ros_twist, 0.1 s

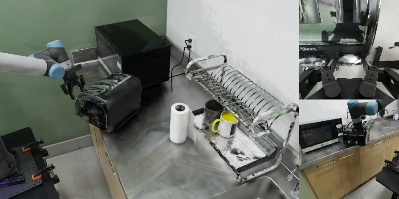R 472 117 129, 14 -40 -91, -94 -33 0, 59. Camera 122 -1112 1009, 44 67 -60, 83 -55 0

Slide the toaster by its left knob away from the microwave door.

twist: {linear: {x: -0.009, y: 0.020, z: 0.024}, angular: {x: 0.00, y: 0.00, z: 0.00}}
gripper: {position: 0.058}
